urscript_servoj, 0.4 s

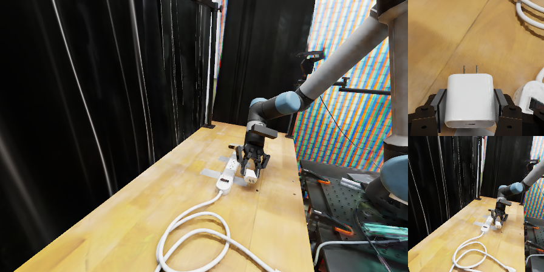R joints -212 -69 126 -116 -57 -161, 436 46 61, -7 69 -72, 88 38 28, 39. Camera 411 588 423, 33 -85 -40, -92 -38 4
servoj([-3.7004, -1.2094, 2.2006, -2.0228, -0.9874, -2.8092])
rq_move(137)

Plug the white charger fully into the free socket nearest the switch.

servoj([-3.7036, -1.2139, 2.1728, -2.0050, -0.9913, -3.1398])
rq_move(255)
